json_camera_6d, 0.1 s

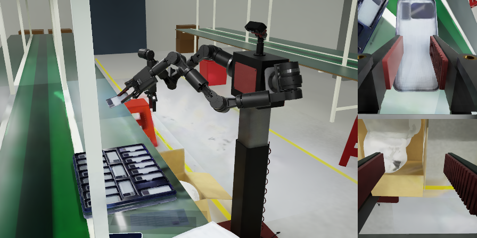R -174 -67 2292, 2 94 33, -36 -30 88, 66. L -302 -115 1838, -76 53 37, -49 -85 19, 31. Camera 871, 0 -94 -34
{"right": {"position": [-0.174, -0.067, 2.292], "rotation": [-0.933, 0.134, -0.334, -0.359, -0.299, 0.884], "gripper": 0.066}, "left": {"position": [-0.302, -0.115, 1.838], "rotation": [-0.420, 0.038, -0.907, -0.495, -0.847, 0.194], "gripper": 0.031}}

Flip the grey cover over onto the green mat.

{"right": {"position": [-0.178, -0.054, 2.256], "rotation": [-0.930, 0.134, -0.343, -0.363, -0.163, 0.918], "gripper": 0.068}, "left": {"position": [-0.302, -0.117, 1.839], "rotation": [-0.418, 0.039, -0.907, -0.496, -0.847, 0.192], "gripper": 0.036}}
